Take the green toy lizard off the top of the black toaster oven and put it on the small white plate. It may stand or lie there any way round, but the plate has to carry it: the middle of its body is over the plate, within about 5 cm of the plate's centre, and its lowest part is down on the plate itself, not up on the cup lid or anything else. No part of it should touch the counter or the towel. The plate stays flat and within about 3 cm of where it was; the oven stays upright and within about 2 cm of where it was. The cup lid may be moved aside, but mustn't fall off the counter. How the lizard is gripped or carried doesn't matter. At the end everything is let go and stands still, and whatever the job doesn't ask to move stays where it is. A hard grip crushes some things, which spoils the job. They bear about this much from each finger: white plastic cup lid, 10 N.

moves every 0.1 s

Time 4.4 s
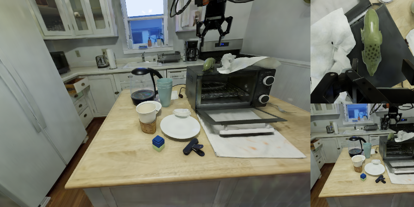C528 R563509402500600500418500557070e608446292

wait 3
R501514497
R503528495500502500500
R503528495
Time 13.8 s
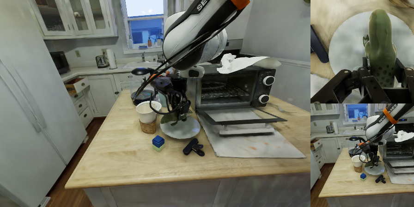C528 R517572355501600500462500592042e587449277

R496500497
R496500497
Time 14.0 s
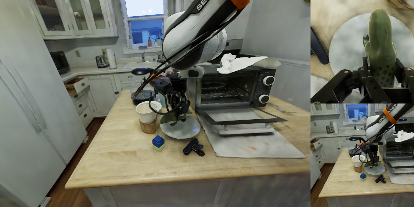C528 R516572354501600500463500593042e587449277

R498500498
hold
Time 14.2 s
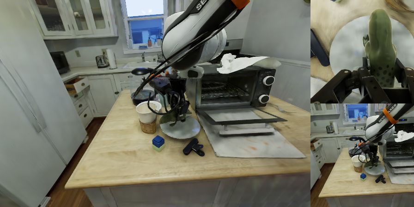C528 R516572354500600500463500593042e586449277

hold
hold
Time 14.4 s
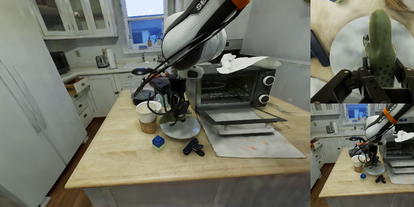C528 R516572354500600500464500593042e586449277

hold
R502502500
R502505499
R502506498
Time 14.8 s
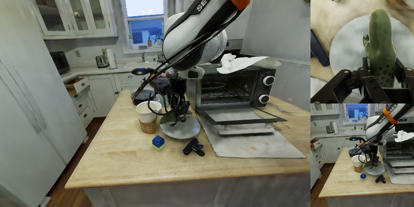C528 R516572354500600500464500593042e587449277

R502508498
R501509498
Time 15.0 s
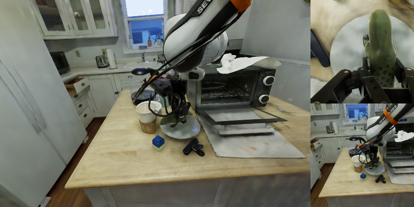C528 R516573354500600500464500593042e586449277

R501508499
R500509500
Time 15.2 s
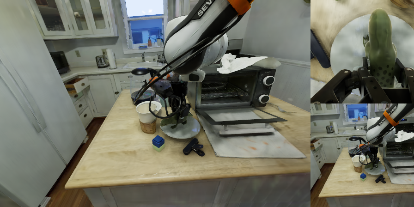C528 R517574353500600500464500593042e586449277

R500509501
R500508501
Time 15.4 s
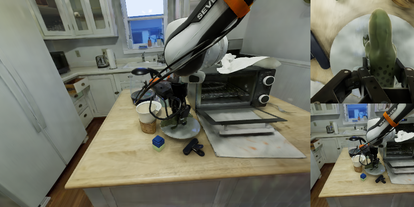C528 R517576353500600500465500593042e586450277

R500509501
R499510501
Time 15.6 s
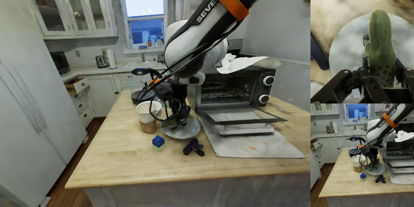C528 R517577353500600500465500594042e586450278

R499509501
R499509501
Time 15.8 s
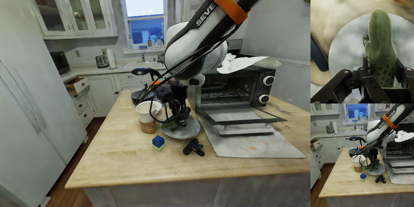C528 R517578353500600500465500594042e585451278

R499509501
R499510501
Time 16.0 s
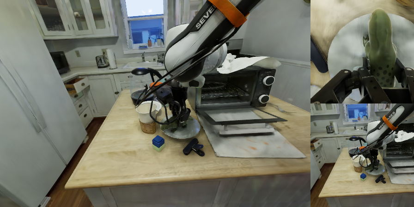C528 R517579353500600500465500594042e585451278

R499511501
R499511501
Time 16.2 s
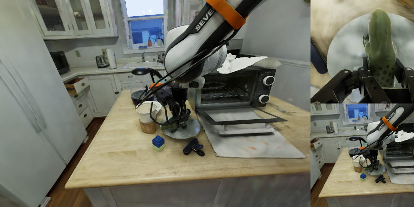C528 R517580353500600500465500594042e585451278

R500500500500500500490
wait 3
R500500500500500500526
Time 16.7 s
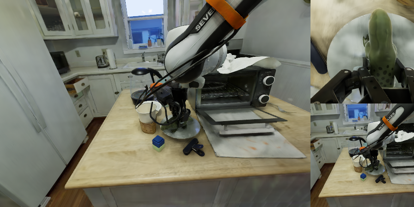C528 R517580353500600500465500594042e585451278

R500500500500500500526
R500500500500500500526
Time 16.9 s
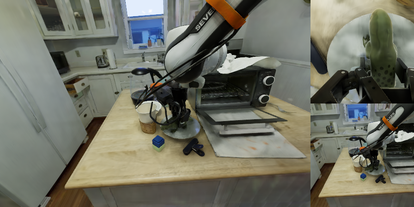C528 R517580353500600500465500594053e585451278

R500500500500500500519
R500500500500500500511
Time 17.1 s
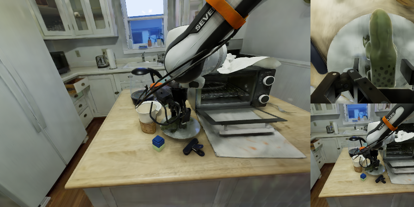C528 R517580353500600500465500594067e585451278

hold
hold
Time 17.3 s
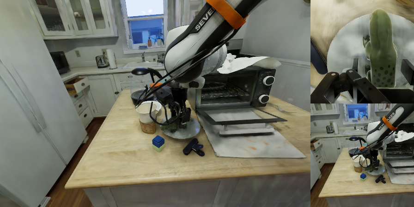C528 R517580353500600500465500594068e585451278

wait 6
R500489500
R500478500
R500456500
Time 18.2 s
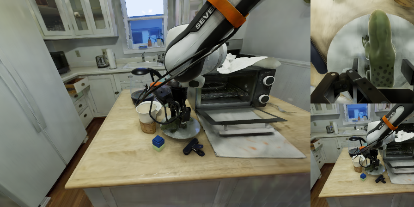C528 R517579353500600500466500594068e585451278

R501437499
R503423497
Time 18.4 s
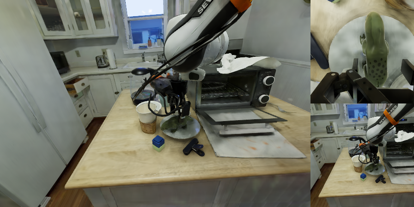C528 R516571354498600501466499594068e587448276

R504416496
R506438496
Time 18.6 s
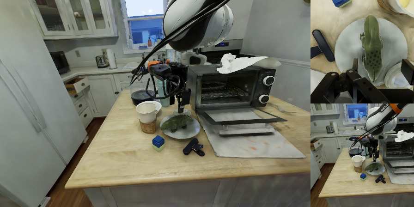C528 R515559354497600500466499594068e591443274

R507463497500499496500
R508486498500499496500
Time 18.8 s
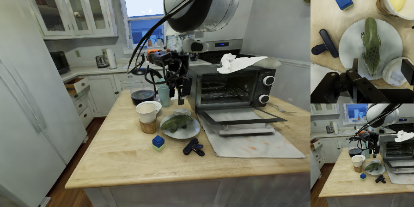C528 R515552353496600499466499594068e593441272

R508499499501499495500
R507502500501500495500
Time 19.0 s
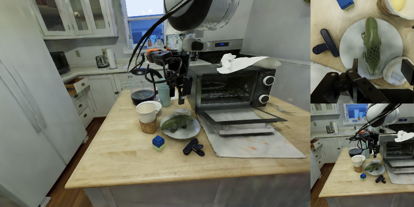C528 R515552353497600499465499594068e593441272

R507501500501500495500
R505500501501500496500
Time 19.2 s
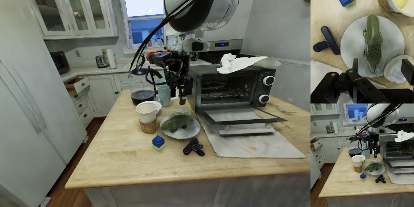C528 R516552353499600500465500594068e593441272

R503500501
R501499502
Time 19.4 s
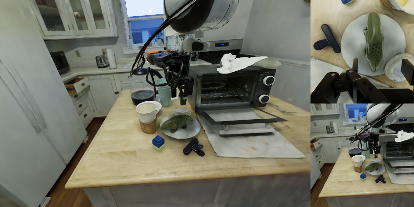C528 R517553353500600500465500594068e593441272

R499499502
R499499502
